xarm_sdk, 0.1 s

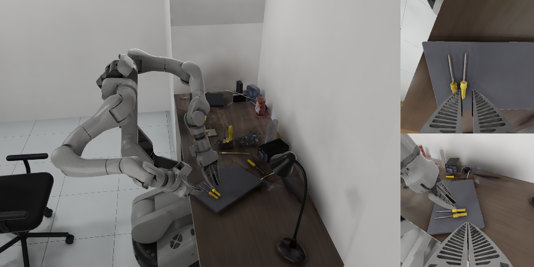R 287 -401 141, 66 35 -67, 47 -88 0, 0. L 375 -288 70, 24 -38 -89, 84 55 0, 22. Camera 122 -1543 1239, 12 82 -56, 99 -14 0
right.set_servo_cartesian([287.2, -401.2, 141.3, 179.8, -48.0, 28.1])
right.set_gripper_position(0)
left.set_servo_cartesian([375.1, -287.6, 69.7, -179.8, 26.9, 123.1])
left.set_gripper_position(154)

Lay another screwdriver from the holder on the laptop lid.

right.set_servo_cartesian([287.3, -401.1, 141.3, 179.9, -48.0, 28.0])
left.set_servo_cartesian([375.4, -286.1, 73.1, -173.0, 29.8, 130.8])
left.set_gripper_position(160)
